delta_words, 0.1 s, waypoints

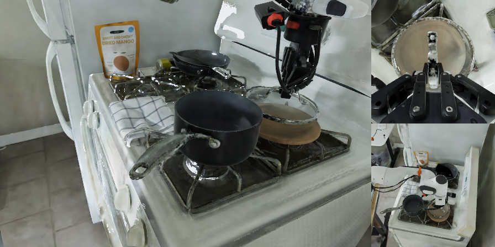R 240 228 530, -3 100 2, 15 -1 99, 16. Camera 349, 2 52 85, 100 -4 0

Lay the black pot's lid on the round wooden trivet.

R right 5 down 17 near 5 tipnear 1 tipright 2 close 16
